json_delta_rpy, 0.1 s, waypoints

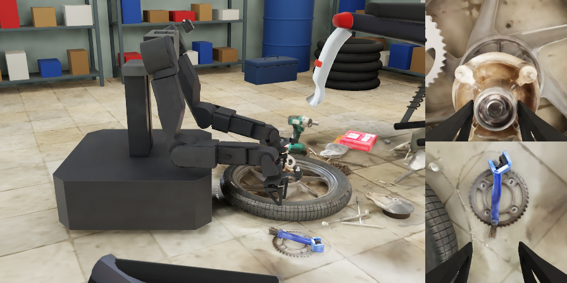R 558 -320 172, 29 -12 -95, -41 -91 -1, 54. L 617 88 138, 31 8 -95, 25 -97 0, 51. Base. Camera 305 -1715 908, 0 94 -34, 100 0 0

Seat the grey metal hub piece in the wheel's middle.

{"right": {"position": {"x": -0.1, "y": -0.1, "z": 0.9}, "rotation": {"roll": 0.0, "pitch": 0.1, "yaw": -0.9}, "grip": 0.55}, "left": {"position": {"x": 1.8, "y": 4.9, "z": 0.1}, "rotation": {"roll": 0.1, "pitch": -0.2, "yaw": -0.2}, "grip": 0.10}}
